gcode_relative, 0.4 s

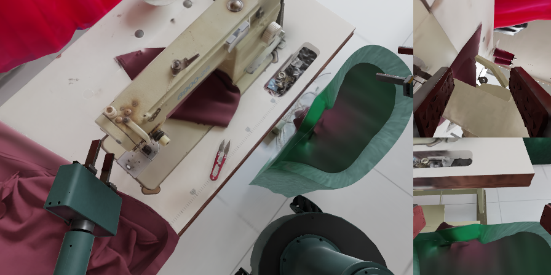R 318 -415 83, 78 0 -63, -2 -100 -3, 86. L 652 167 114, 60 -72 -34, 41 -9 91, 40. Camera 412 127 687, 18 -20 -96, -75 -66 0

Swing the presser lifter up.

T2 G91 G1 X5.1 Y-13.0 Z-8.8 A-0.2 B0.0 C0.1 S0.0
